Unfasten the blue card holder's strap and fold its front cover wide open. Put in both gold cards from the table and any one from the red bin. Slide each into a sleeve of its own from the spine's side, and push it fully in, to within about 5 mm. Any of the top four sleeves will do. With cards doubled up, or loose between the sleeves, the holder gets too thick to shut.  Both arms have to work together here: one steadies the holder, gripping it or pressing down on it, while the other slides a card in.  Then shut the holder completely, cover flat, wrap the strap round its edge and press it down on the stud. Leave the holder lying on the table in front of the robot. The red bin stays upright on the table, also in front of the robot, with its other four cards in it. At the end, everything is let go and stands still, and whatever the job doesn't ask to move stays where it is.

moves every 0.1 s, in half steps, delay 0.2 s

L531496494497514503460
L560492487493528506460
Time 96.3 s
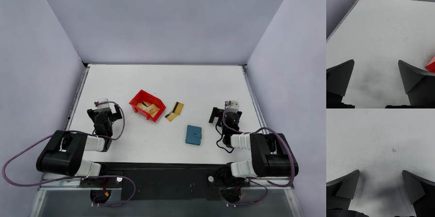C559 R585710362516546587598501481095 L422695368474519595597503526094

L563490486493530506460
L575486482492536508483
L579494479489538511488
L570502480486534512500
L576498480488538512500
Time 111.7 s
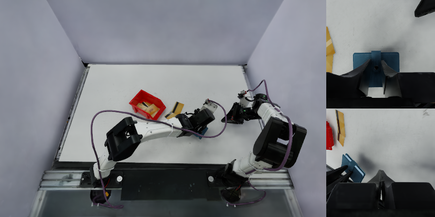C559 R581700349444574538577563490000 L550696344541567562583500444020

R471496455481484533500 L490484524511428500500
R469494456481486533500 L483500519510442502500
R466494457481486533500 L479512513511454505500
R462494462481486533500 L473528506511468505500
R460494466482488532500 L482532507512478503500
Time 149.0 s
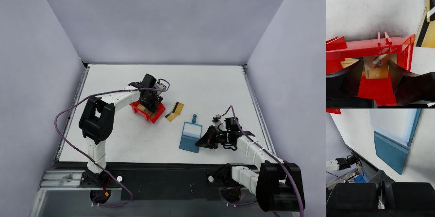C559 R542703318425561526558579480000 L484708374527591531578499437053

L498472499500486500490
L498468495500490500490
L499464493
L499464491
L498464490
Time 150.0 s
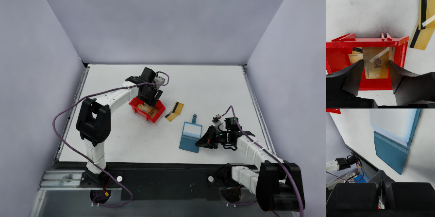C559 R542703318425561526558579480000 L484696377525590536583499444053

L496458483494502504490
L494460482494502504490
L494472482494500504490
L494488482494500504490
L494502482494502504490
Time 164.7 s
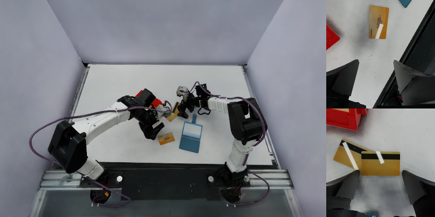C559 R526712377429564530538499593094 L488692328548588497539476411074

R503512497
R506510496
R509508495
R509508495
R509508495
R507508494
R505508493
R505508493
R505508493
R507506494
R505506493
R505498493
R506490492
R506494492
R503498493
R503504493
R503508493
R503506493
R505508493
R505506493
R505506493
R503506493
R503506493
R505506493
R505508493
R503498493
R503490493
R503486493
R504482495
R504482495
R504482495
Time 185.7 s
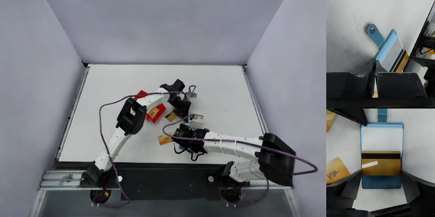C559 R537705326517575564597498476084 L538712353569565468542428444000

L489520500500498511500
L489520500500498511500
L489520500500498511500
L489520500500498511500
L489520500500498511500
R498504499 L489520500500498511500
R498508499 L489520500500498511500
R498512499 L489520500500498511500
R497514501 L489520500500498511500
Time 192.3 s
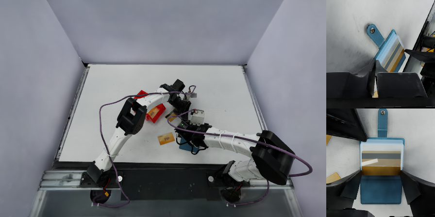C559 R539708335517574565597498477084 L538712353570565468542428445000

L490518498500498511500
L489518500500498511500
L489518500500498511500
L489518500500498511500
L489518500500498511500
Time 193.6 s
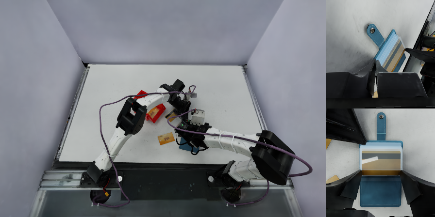C559 R540707336519571568597497476084 L538712353570564468542428445000

R504506506 L489518500500498511500
R502506505 L489518500500498511500
R501506503 L489518500500498511500
R502506501 L489518500500498511500
R502504501 L489518500500498511500
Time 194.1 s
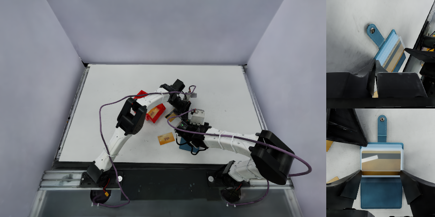C559 R540707337518570569597497477084 L538712353570564468542428445000

R502504501 L489518500500498511500
R502504501 L489518500500498511500
R502504501 L489518500500498511500
L489518500500498511500
L489518500500498511500
L489518500500498511500
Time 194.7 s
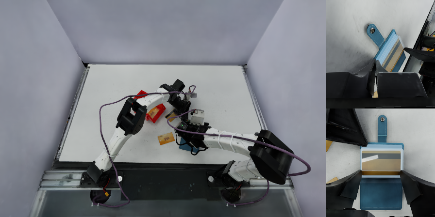C559 R540708337518570569597497477084 L538712353570564468542428445000

L489518500500498511500
R504502495511500496490 L489518500500498511500
R507502490518500493490 L489518500500498511500
R505500489528500490490 L489506500500498511500
R505494489533502488490 L489492500500498511500
R503492488535502489490 L489480500500498511500
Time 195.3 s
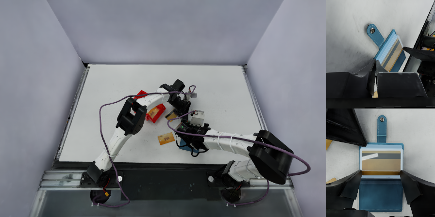C559 R540709337519565574597497477084 L538712353570564468542428445000

R504494491535502489490 L487470499501498509500
R501492494536504492490 L480464502501500509500
R498490495533504494490 L473458506
R497488497528504497490 L473456506
R500488500520504500490 L476460501
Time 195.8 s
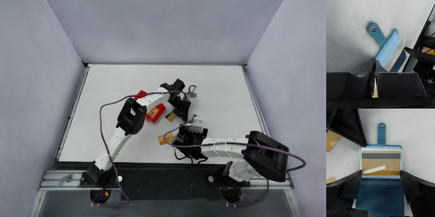C559 R539708335523547585597494478084 L536712353566568468545430445000

R500490500513504501490 L477462499
R500490500510502502490 L480462496
R500492500508502501490 L482462490
R500492500506502502490 L487464490
R498494499 L491464490505498498500
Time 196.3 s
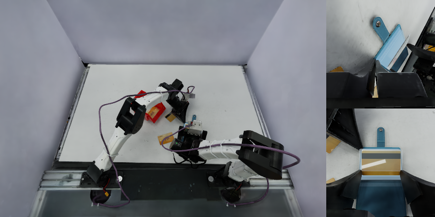C559 R539707335524541588597494476084 L533713352565568466545429446000

R498496499 L498464495509498495500
L502464501511498496500
L502464510511498496500
L503462512511498496500
L503462512511498496500
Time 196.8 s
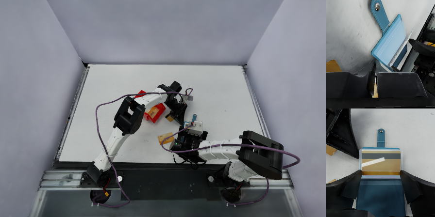C559 R539707335524539589597497475084 L531713349565567465546428448000

L503462512511498496500
L503464512511498496500
L503464512511498496500
L504464511511498496500
L508466508507498494500
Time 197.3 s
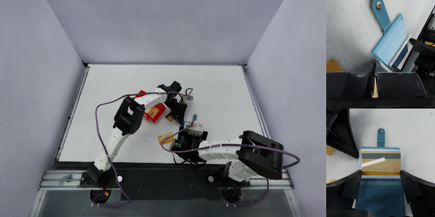C559 R540707335525539589597496475084 L530713350564569466547430447000

R496500500 L509470504503500493500
R496498500 L508480501
R496500500 L506492501
R496500500 L505496498
R496500500 L505496498
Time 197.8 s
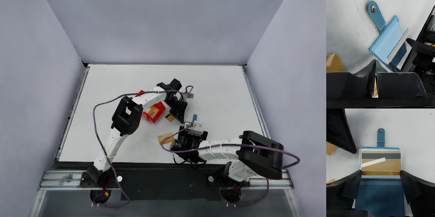C559 R540707335525539589597495475084 L531709351565569469546431444000

R496500500 L505496498
R496500500 L505496498
L504498500
hold
L499506497
L497510497
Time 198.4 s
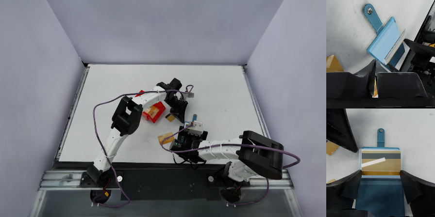C559 R540707335525539589597496475084 L532707351567567469544430443000

L495512496
L495512496
L495512496
L495512496
L497512497
L503512493
L510514491
L515512491
L519508491
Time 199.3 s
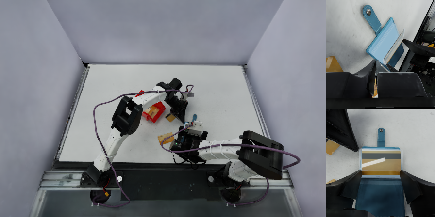C559 R540707335524540589597496475084 L532708351567567469545430444000

L525504493502502501500
L528502497
L523500501
L513500499
L508500501
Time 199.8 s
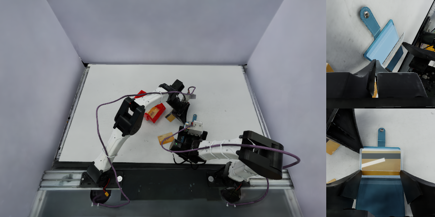C559 R539707335524540589597496475084 L535709349566567467545429445000

L507500503
L507500503
L507500503
L507500503
L507500503
L507500503
L506500502
L504498502
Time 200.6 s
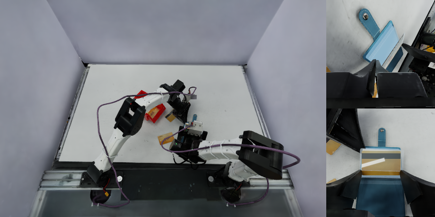C559 R539707335524540589597496475084 L535710349566568467545430445000

L504498502
hold
hold
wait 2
R502500501500500500514
R502500501500500500511
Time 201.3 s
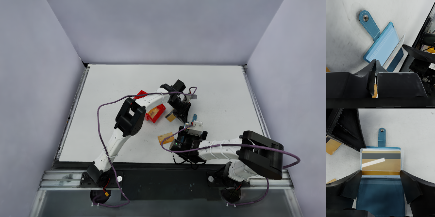C559 R539707335524540589597496475084 L536710350566568468545430444000

R502500501500500500509
hold
L495498502
L494498504
L494500504
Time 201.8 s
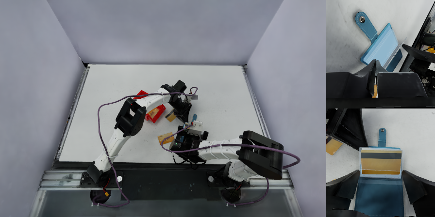C559 R539707335524540589597497475094 L537710349566568468545430444000

R501486483496500500500 L494500504
R496474468491502505500 L496500500
R511454455483502508500
R527444448476504509500
R560446447469504506500 L496492489
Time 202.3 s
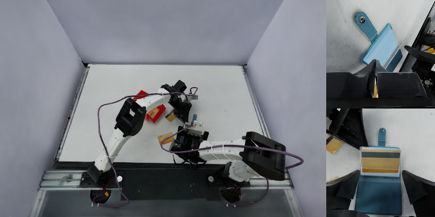C559 R537703333522542588597499477094 L537710349566568468545430444000

R575450447464504502500 L496486479
R569470456468502497500 L496486474
R576476465466502494500 L494478467
R582480472465500491500 L495472465
R572482479466498492500 L497470466
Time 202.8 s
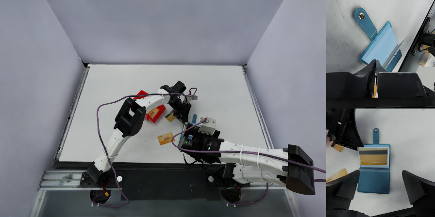C559 R546691326518554582597506475094 L536710347566567467545429446000

R545488482475496492500 L500462459507502499500
R518504484481492489500 L499456456508502497500
R504512486485492489500 L495458450508502497500
R502512490489496491500 L494462452510500498500
R501508492492498494500 L495470461510500498500
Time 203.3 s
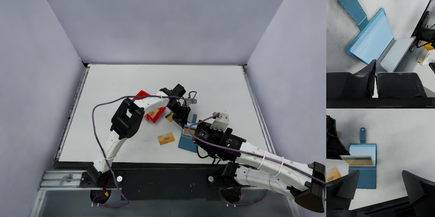C559 R555687324519562576596503474094 L534707339565567465546428447000

R502506494493498495500 L496478468510500498500
R500504496494498498500 L497484477510498498500
L495488481509498499500
L497486481509498499500
L498484484510500498500
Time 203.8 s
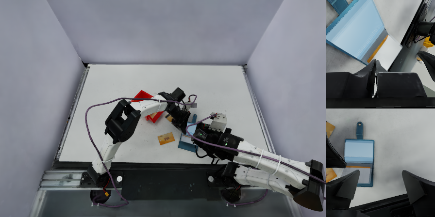C559 R555688323519565574597499475094 L532705332565567465545428447000

L497482481510500498500
L496484483510500498500
L498484488509498499500
L501484494509498499500
L502486496507500499500
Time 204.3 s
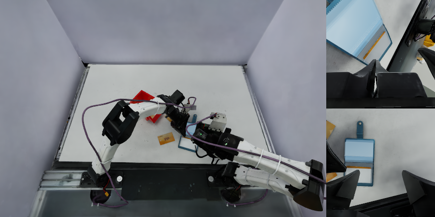C559 R555688323519565573597499475094 L531705329565567465545429446000

L501486498507500499500
L499486497507500499500
L499488497507500499500
L501490498
hold
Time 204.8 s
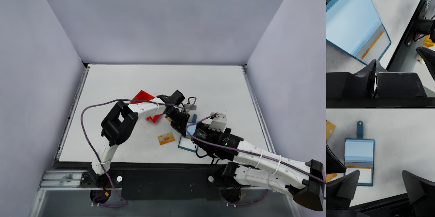C559 R555688323519565573597499475094 L531704329566568467545429445000

L500504500
L500506500
L498506499
L498504499
L498504499
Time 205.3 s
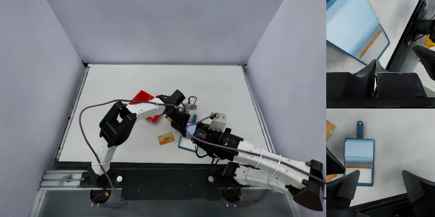C559 R555688323519565573597499475094 L532703329566568468545430444000

L498504499
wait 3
R487500514500492500500 L473494508
R476504525500482500500 L444484515
R465506537500472500500 L420474520
R470508529500476500500 L430466520
R466512529500470500500 L428458521
R464520528498468499500 L425458512500508496500
R460522533498464499500 L411462505496510498500
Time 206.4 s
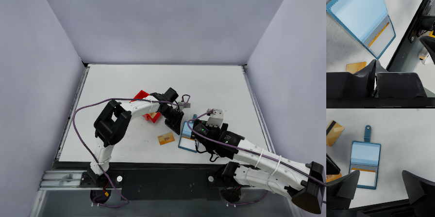C559 R551687328511564576599500485094 L522701333566569471547432444000

R467520527498472499500 L425468503494508498500
R462518527498468499500 L422466504494506498500
R459518530499466502500 L419466500493508497500
R455518535499464502500 L408462502493508497500
R463518525499470502500 L426466499493506497500
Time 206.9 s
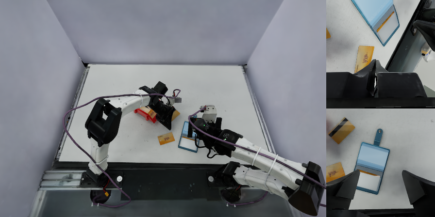C559 R546689334500565576600498501094 L510697336565570470546432443000

R459516526498468504500 L426460501495506496500
R457514529500466504500 L426456499496508494500
R455514535500462504500 L416450503496508494500
R460512527500468504500 L432454506496506494500
R456508527502466505500 L433450508497506492500
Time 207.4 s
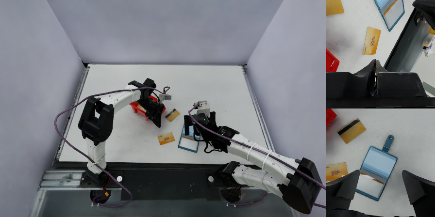C559 R541691340489566574598497517094 L495694339564570468547432444000

R452504530504466506500 L430446505497508492500
R449504539503462508500 L418444508497508492500
R456500531503470508500 L432452506496506494500
R445490542507462509500 L459466495493506495500
R431482553508454512500 L486478483493506497500
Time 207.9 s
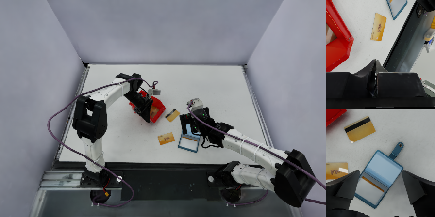C559 R537695344478569569594496534094 L481688344565570470545433442000

R421484566508448512500 L496482483493506497500
R418488569508442512500 L498484488493504497500
R418492560508438512500 L498484488495504496500
R420494555510438513500 L499486491495502496500
R438488539510452513500 L501492492494500498500
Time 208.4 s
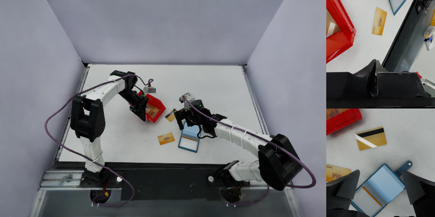C559 R528698354461571559583498556094 L479686343565569468544432441000

R446496529510466513500 L502494494
R456500522510480513500 L503496499
R459506526509488510500
R466508524509492510500
R468502523509492510500
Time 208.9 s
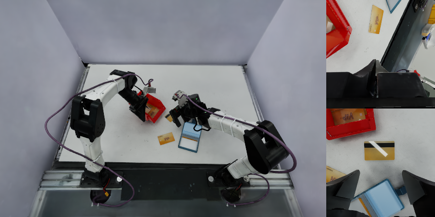C559 R522702359451570552572499569094 L479685342565568466543430442000

R472496520511494511500
R472496519508494512500
R472498514508494512500
R473502512507494509500
R476500511507494509500
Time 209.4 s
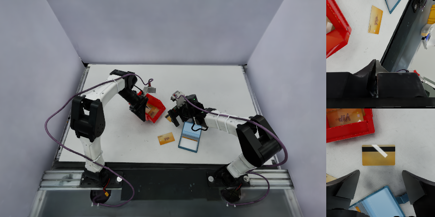C559 R520705362451569553572499569094 L479685342565568466542430443000

R477498508505494509500
R479494504505494509500
R480490502505494509500
R480488502505494509500
R480490500505494509500
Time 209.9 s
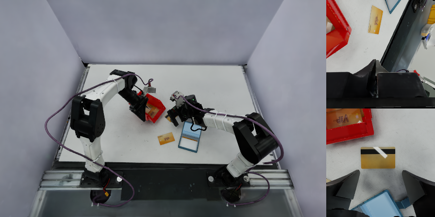C559 R520706363450569553572499569094 L479685342565568466542430443000

R482490501505494509500
R483492499503494508500
R486496496502494505500
R492500494
R498504495
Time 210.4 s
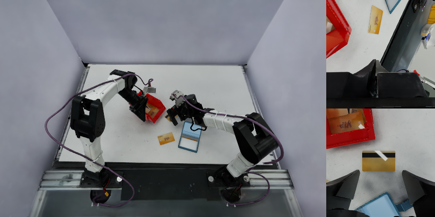C559 R518705364447565554571499571094 L479685342565568466542430443000

R502506494
R504508495
R506508496
R505506498
R503504497
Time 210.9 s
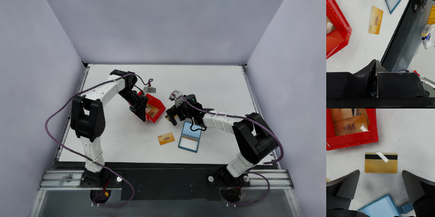C559 R517705363446565553570500572094 L479685342565568466543430443000

R503502499
R503504499
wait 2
R502510501
R502516501
R500520500498502499500
R499520502
R498516506
R495514507
